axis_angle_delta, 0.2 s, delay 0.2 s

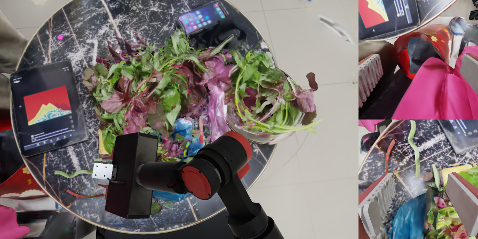R 397 147 104, 11 59 -80, 99 -14 3, 46. L 401 411 164, 31 0 -95, -95 -3 -31, 70. Camera 360 18 648, 26 -7 -96, -6 -100 5

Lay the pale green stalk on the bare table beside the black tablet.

right position: 0.1 -0.1 0.3; rotation: 0.33 -0.94 -0.10 0.3; gripper: 4.5
left position: 0.0 -0.2 -0.1; rotation: 0.11 -0.41 -0.91 0.1
